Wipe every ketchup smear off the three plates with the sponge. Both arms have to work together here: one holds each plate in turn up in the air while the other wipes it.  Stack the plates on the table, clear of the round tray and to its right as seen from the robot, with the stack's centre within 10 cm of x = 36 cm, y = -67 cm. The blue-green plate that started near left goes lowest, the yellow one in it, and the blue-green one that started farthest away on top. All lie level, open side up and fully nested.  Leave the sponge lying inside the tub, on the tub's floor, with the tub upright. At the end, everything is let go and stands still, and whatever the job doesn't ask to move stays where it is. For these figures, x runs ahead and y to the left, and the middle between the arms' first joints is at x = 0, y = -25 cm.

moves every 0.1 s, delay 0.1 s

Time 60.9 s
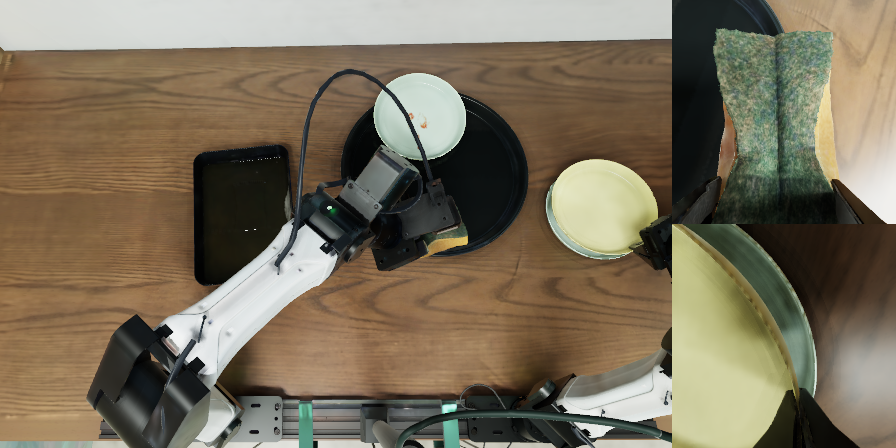C570 R628708312483594530546534418003 L529680313560579514524499403048

R501505501
R502504502
R502504502
R502504502
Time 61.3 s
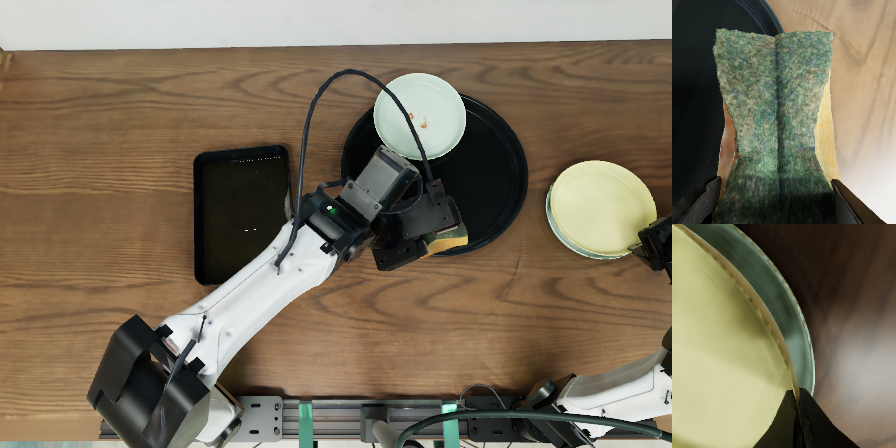C570 R628709312482594530546534418003 L529680313560579514524499403048

R501503502
hold
hold
hold
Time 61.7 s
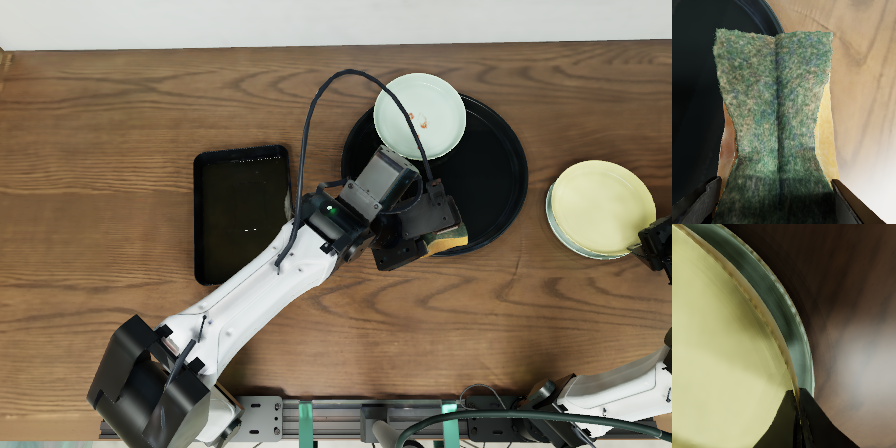C570 R628710312481593530544536418003 L529680313560579514524499403048

hold
hold
hold
R501499500500500499527
R501499500500500499527
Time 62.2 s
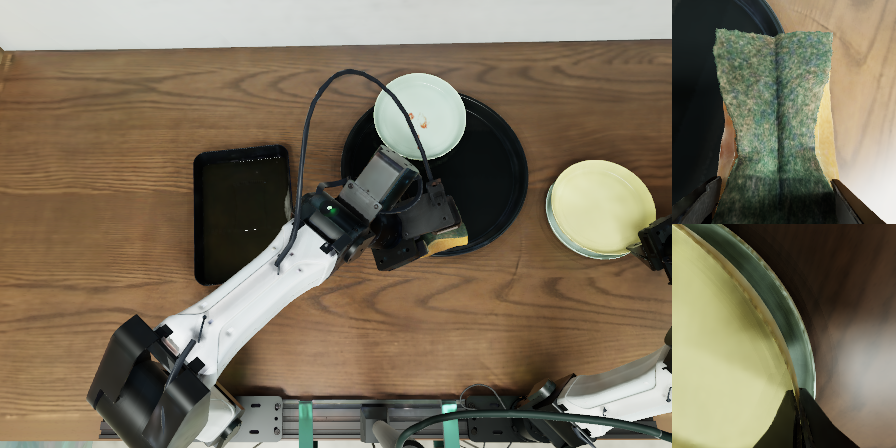C570 R628710312481593531544536418007 L529680313560579514524499403048

R500500500500500500517
R500499499
hold
hold
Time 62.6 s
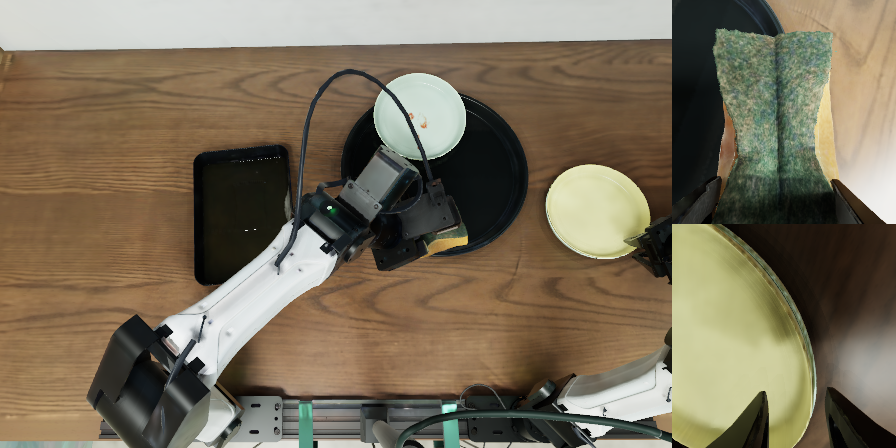C570 R628710312481593531544537418029 L529680313560579514524499403048

R501495499
R501491498
R502483498
R505474499
R509463502503499496500
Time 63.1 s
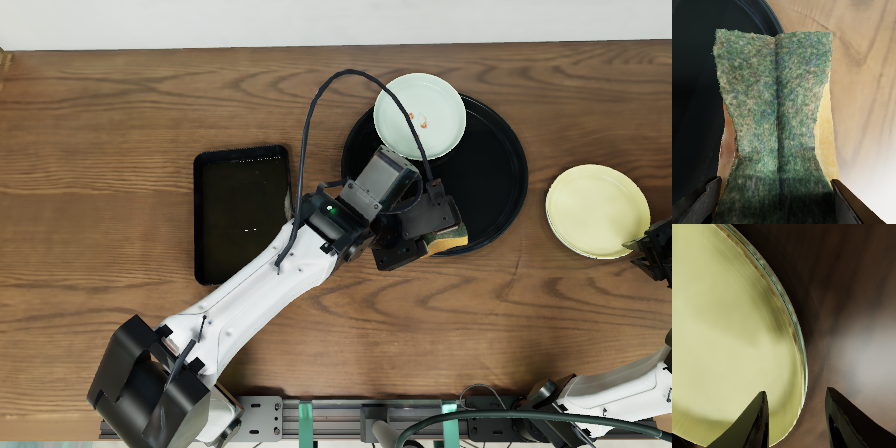C570 R626710310478593528542535416029 L529680313560579514524499403048

R512455503504499494500
R508451508506495493500
R503452511506492493500
R491463521506489493500
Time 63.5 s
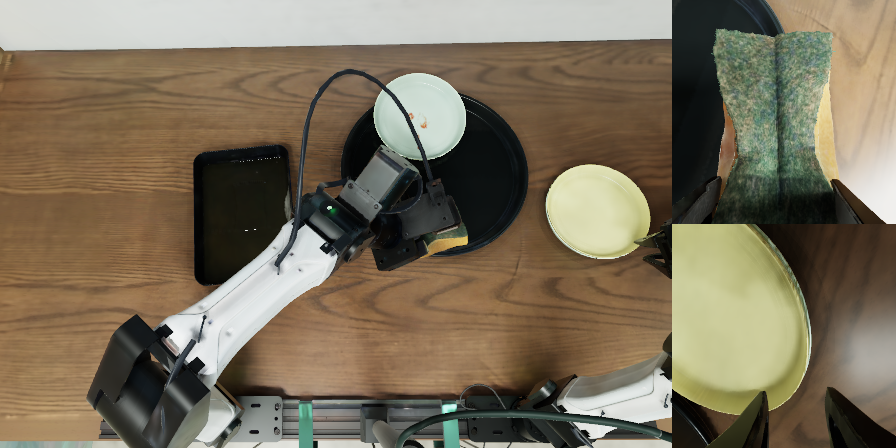C570 R627700309477593528542535416029 L529680313560579514524499403048

R481473530507487493500
R473480534506486495500
R472482535506487495500
R473482537506488495500
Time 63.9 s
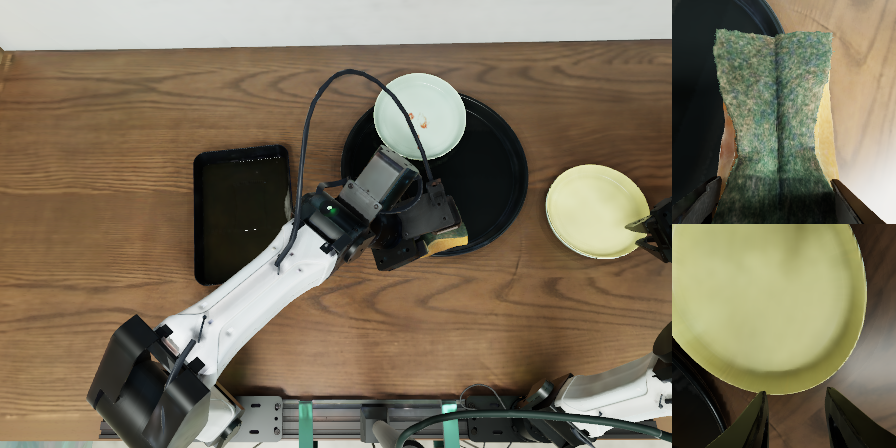C570 R621696316476593527552536422029 L529680313560579514524499403048

R473483537506489496500
R472485537506489496496
R472488537505489497500
R471491536504490498500
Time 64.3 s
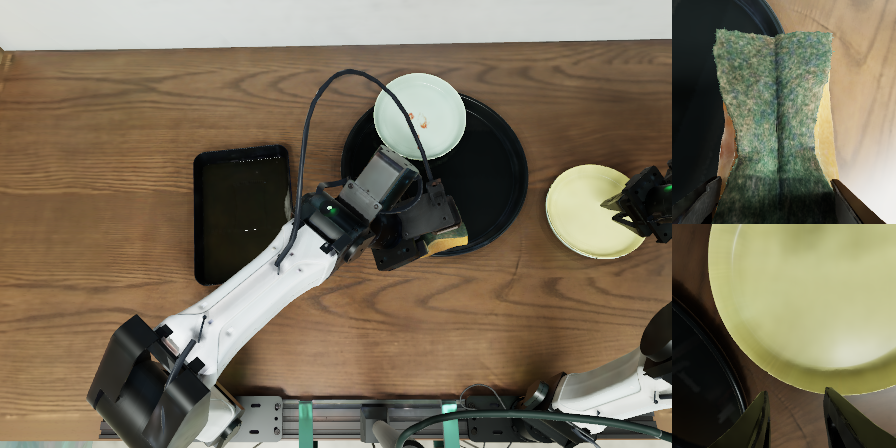C570 R611694326475593527562537431026 L529680313560579514524499403048

R471495536503490498500
R470497536503490498500
R471497536504490498500
R470498536504490498500
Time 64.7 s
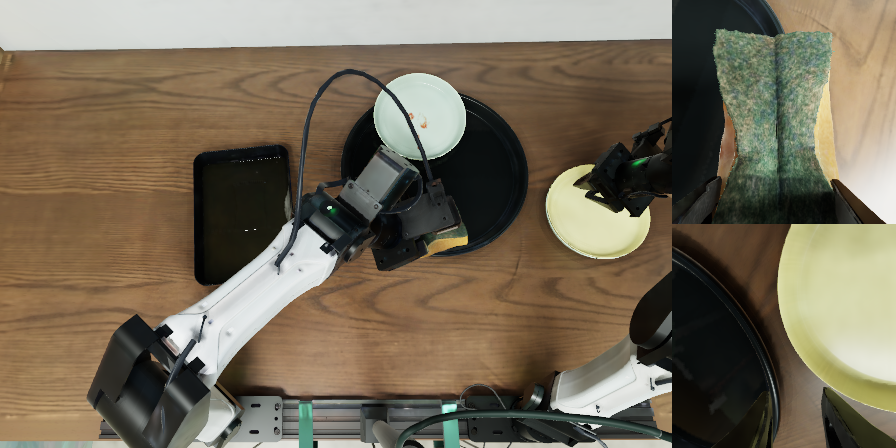C570 R603693334473593526569538439025 L529680313560579514524499403048

R470500536504490498500
R470501535503490498500
R469503534503489498500
R469503535503489498500
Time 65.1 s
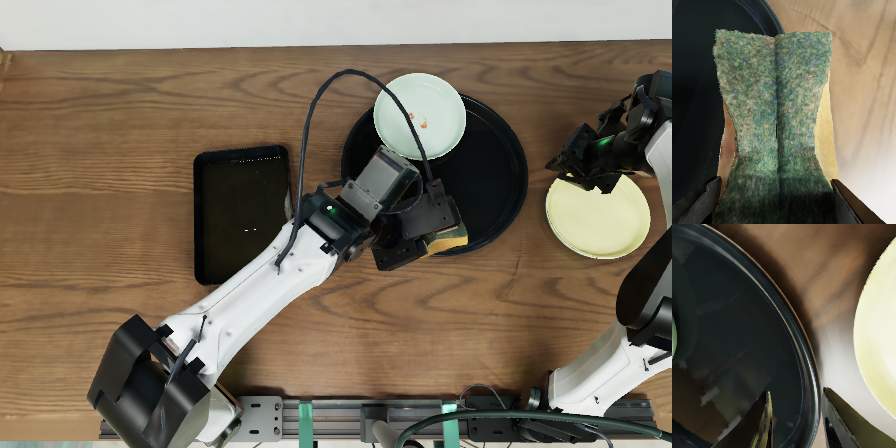C570 R592695345470592525577539449025 L529680313560579514524499403048

R470504534504489497500
R469505535504489497500
R469505535504489497500
R470505534504489497500
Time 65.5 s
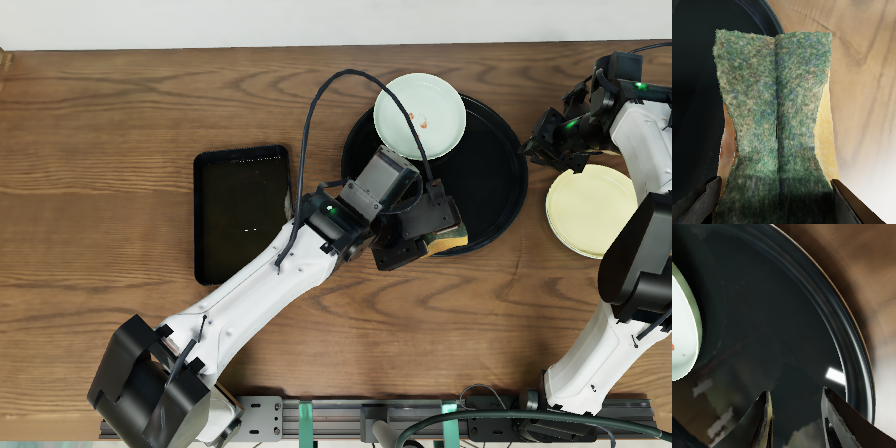C570 R582698355468592523582539458025 L529680313560579514524499403048

R470506532503489497500
R472505529503489497500
R475505525503490497500
R479504521503491497500
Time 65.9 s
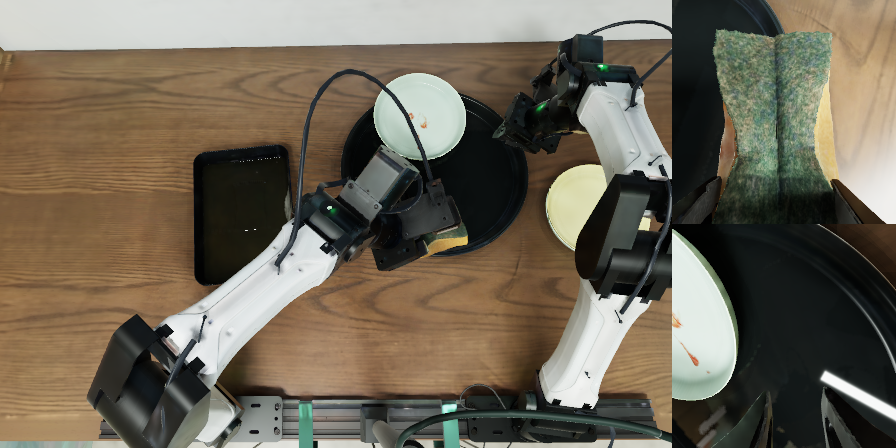C570 R573702365466592522586540467025 L529680313560579514524499403048

R485501516502493497500
R487500514502493497500
R488500513503493497500
R487501512503494497500
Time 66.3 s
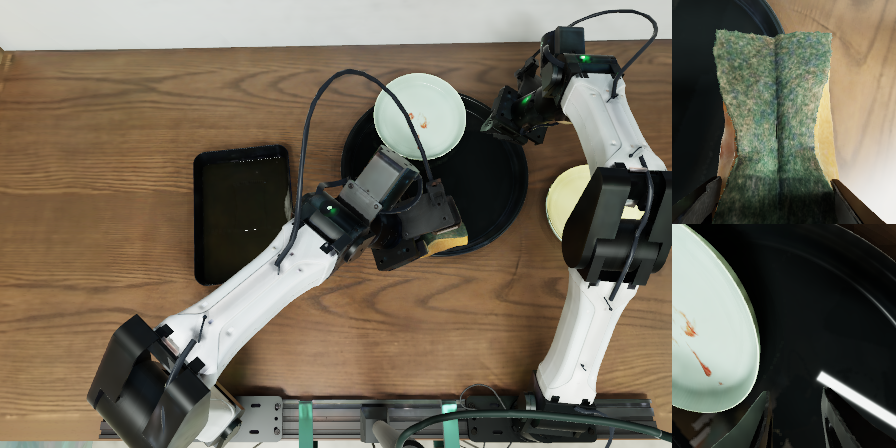C570 R570703369465591521587540472025 L529680313560579514524499403048

R487501510502494497500
R488501510502494497500
R489501510502494497500
R490501510502495497500
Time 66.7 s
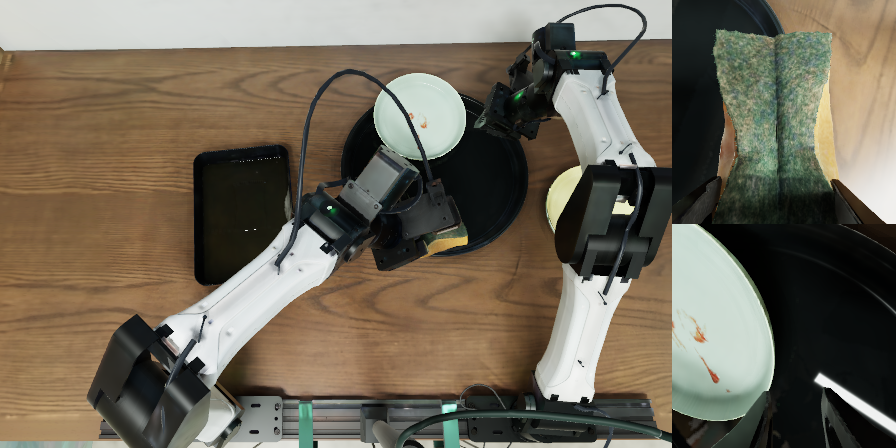C570 R567704371465591520588540474025 L529680313560579514524499403048

R491500509502495497500
R492500506502496497500
R494499505502496497500
R494499504502496498500
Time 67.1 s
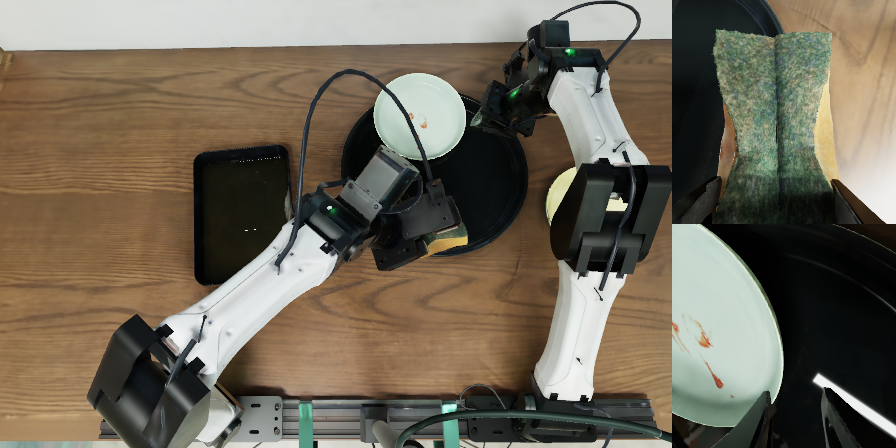C570 R566704373465591520589540476025 L529680313560579514524499403048

R495499504502497498500
R495499504501497498500
R496499504501497498500
R497500502
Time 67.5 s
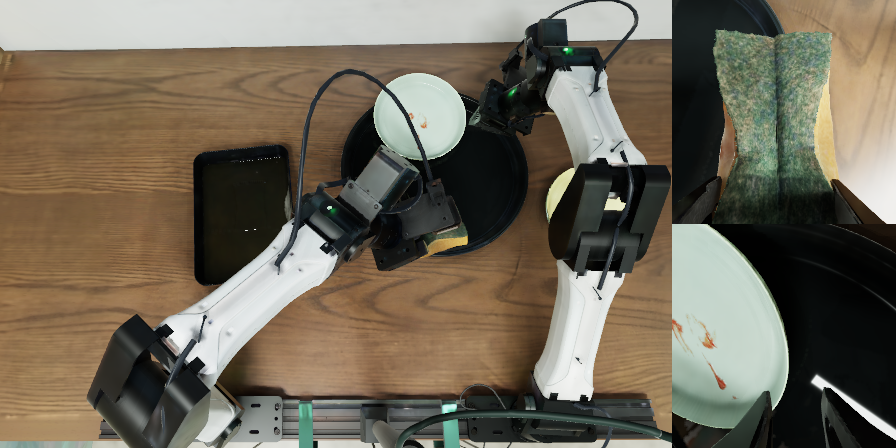C570 R565704374465591520589539478025 L529680313560579514524499403048

hold
hold
hold
hold
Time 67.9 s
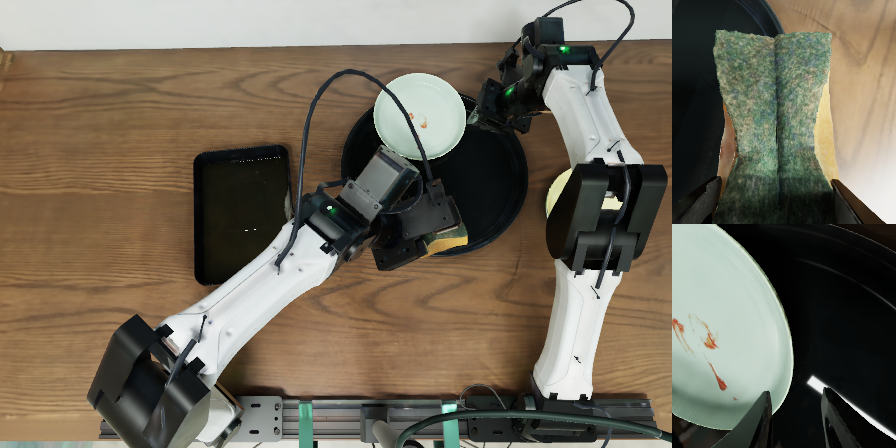C570 R564704374466592520590538480025 L529680313560579514524499403048

hold
R498505501
R496511503501500501500
R494517504
R492521501
R492525496497501501500
R494525494496501501500
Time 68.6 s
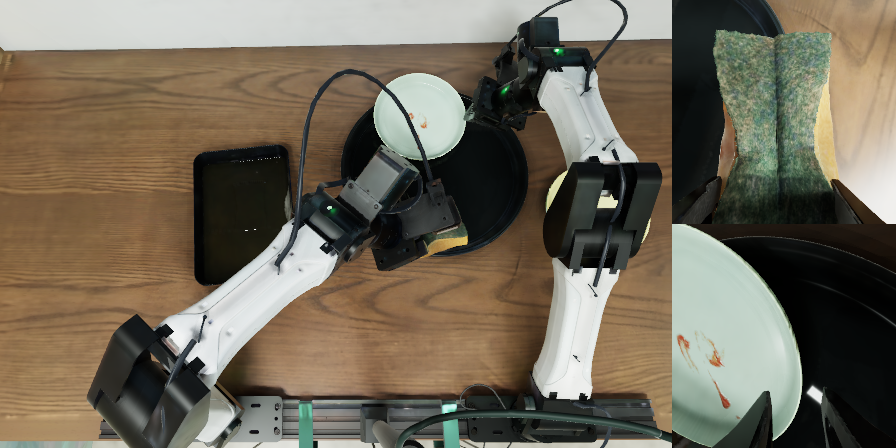C570 R563706378466591524590539483025 L529680313560579514524499403048

R496520493496502501500
R497517494496502501500
R497517494496502501500
R496519495496502501500
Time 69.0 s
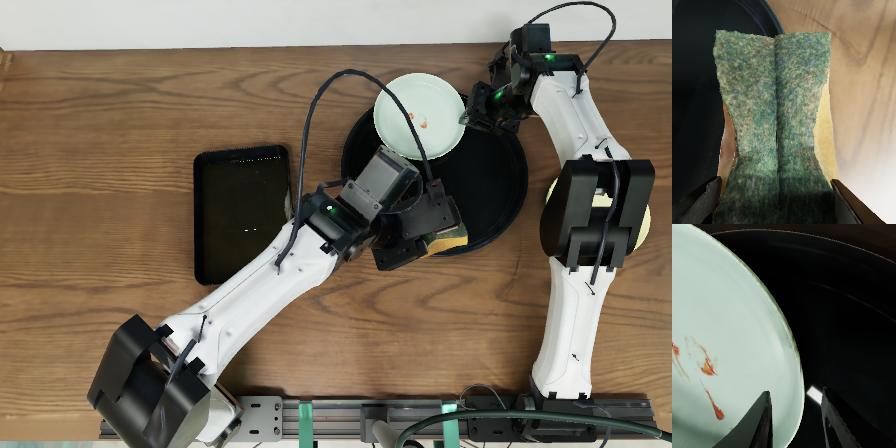C570 R562709378465591524591539483025 L529680313560579514524499403048

R496519495496502501500
R497517494496502501500
R498513494497502501500
R499510494497502500500
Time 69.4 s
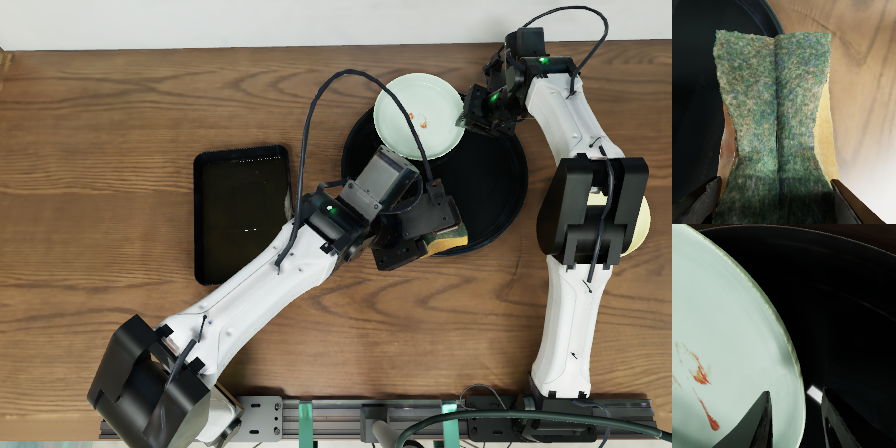C570 R561712378465591523590539483025 L529680313560579514524499403048

R499510492496502500500
R499510492496502501500
R499509492496502501500
R499508494497502501500
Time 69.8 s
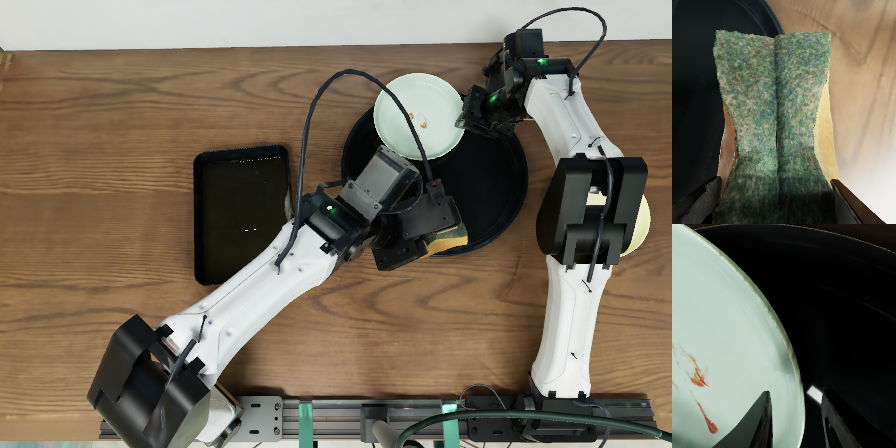C570 R561713378465591523590539482025 L529680313560579514524499403048

R499504497
R499501499
R499500500
hold
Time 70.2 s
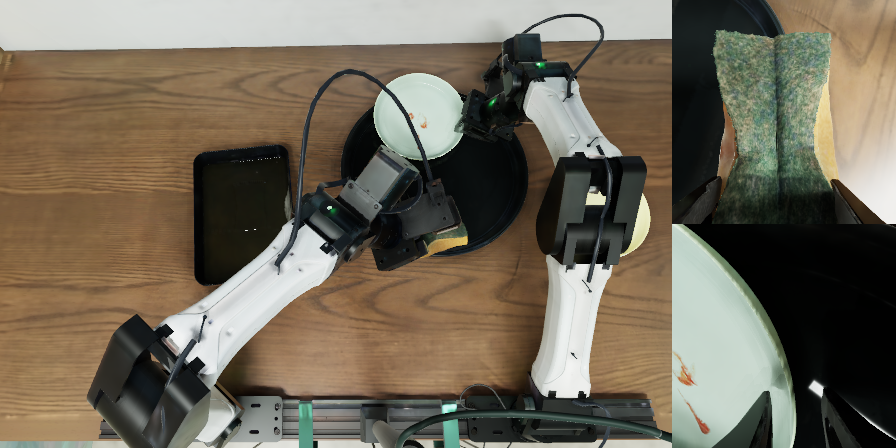C570 R561715377465591521590539480025 L529680313560579514524499403048

hold
hold
hold
R500499500500499500474
R500499500500499500474
